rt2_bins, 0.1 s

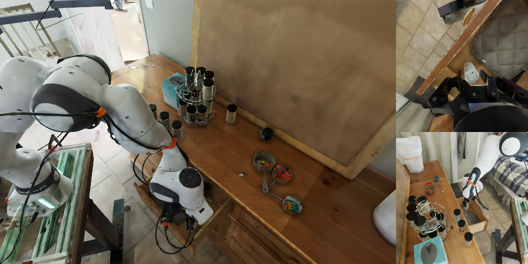R 510 -164 -176, -1 0 -100, 25 97 0, 59. Camera 465 -495 736, 15 66 -74, 98 -22 0

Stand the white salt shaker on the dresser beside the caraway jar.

0 128 128 128 128 128 128 91
